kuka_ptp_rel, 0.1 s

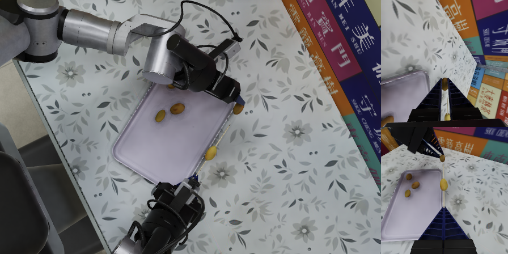R joints 11 -28 18 -132 -22 55 -92, 339 -134 94, 66 38 -64, 50 -87 -1, 2. L joints -49 27 -40 -74 55 45 21, 523 -17 95, 47 -53 -71, 36 -62 70, 16. Camera 352 -67 1307, 3 4 -100, 89 -45 1

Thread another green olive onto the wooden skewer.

R: GRIP(0.0)
L: PTP_REL {A1 -0.20, A2 -0.30, A3 -0.07, A4 0.15, A5 -0.29, A6 0.06, A7 -0.29}
L: GRIP(12.7)
